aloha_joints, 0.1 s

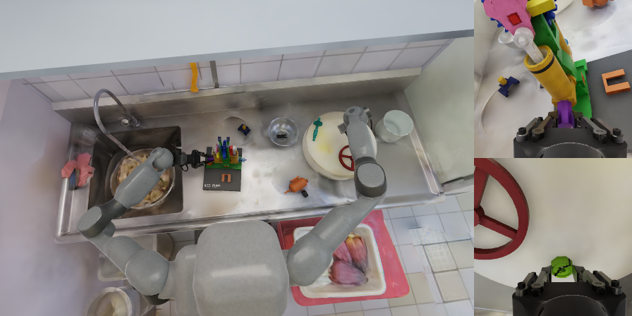R joints 28 35 -90 41 -17 15 -57, 577 -728 95, 12 -48 -87, 96 27 -1, 34. L joints 5 -39 44 -88 -16 -2 45, 513 67 86, 17 -73 -66, -91 13 -38, 22. Camera 75 -44 1285, 34 -2 -94, -10 -100 -2
[0.091, -0.689, 0.769, -1.530, -0.283, -0.027, 0.779, 0.24, 0.488, 0.606, -1.571, 0.722, -0.291, 0.255, -1.003, 0.38]

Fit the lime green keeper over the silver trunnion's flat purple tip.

[0.091, -0.689, 0.769, -1.530, -0.283, -0.027, 0.779, 0.00, 0.488, 0.603, -1.569, 0.722, -0.286, 0.262, -1.003, 0.00]
